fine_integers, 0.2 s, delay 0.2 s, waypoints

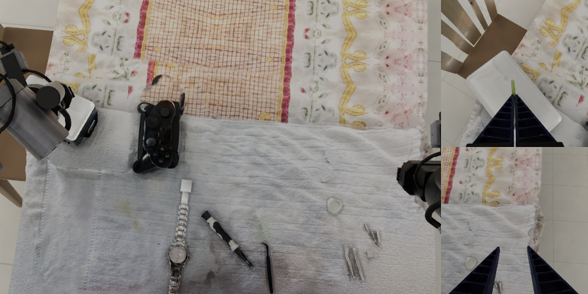R 435 -347 144, 54 5 -84, 9 -100 0, 43. L 517 385 83, 47 25 -85, 54 -84 5, 4. Camera 147 -8 1104, 29 3 -96, 10 -100 0
43452,-34692,14435,-29821,-1335,-8806,4333,51650,38502,8292,-27920,-8327,-8266,436

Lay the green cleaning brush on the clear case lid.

43490,-34643,14383,-29825,-1342,-8790,4462,51582,38547,7558,-27916,-8323,-8272,0
